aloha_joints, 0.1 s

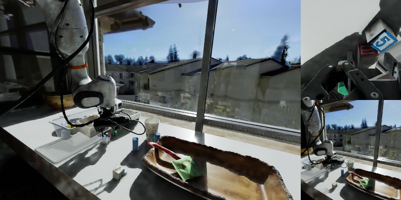R joints -3 31 17 -130 38 176 -77, 559 131 29, 22 25 -94, -75 66 0, 56. Camera 89 -414 389, 84 49 -22, 51 -86 2
[-0.059, 0.538, 0.304, -2.275, 0.670, 3.065, -1.345, 0.63]

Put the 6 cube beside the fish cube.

[-0.056, 0.544, 0.303, -2.269, 0.670, 3.066, -1.346, 0.18]
